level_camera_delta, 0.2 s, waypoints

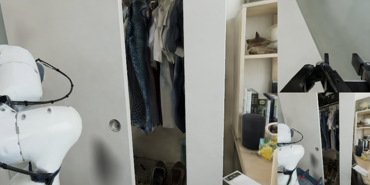R -841 242 1019, -3 67 74, -85 -41 34, 47. Camera 481, -1 17 99, 100 7 0

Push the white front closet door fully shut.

R489496510503506500501
